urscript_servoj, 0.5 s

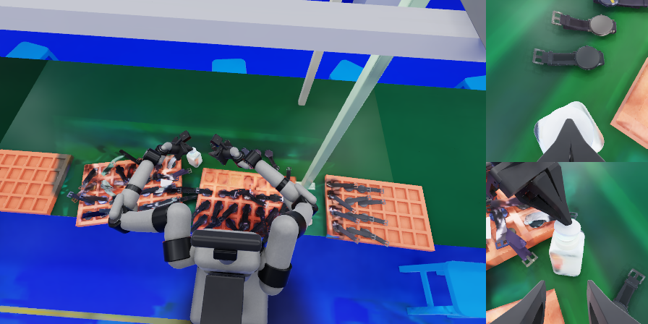R joints -36 23 -47 -107 33 39 -20, 483 142 205, 28 81 -52, 95 -32 0, 30. L joints -14 61 -11 -106 28 26 -51, 520 260 143, 41 -62 -67, -83 -56 0, 0. Camera -126 -37 1303, 46 2 -89, 9 -100 2
servoj([-0.6198, 0.4092, -0.8166, -1.8596, 0.5713, 0.6781, -0.3447]) # right
rq_move(171) # right
servoj([-0.2417, 1.0576, -0.1899, -1.8527, 0.4879, 0.4534, -0.8986]) # left
rq_move(255) # left

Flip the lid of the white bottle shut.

rq_move(170) # right
servoj([-0.2341, 1.0495, -0.1924, -1.8440, 0.4784, 0.4440, -0.8959]) # left
rq_move(181) # left
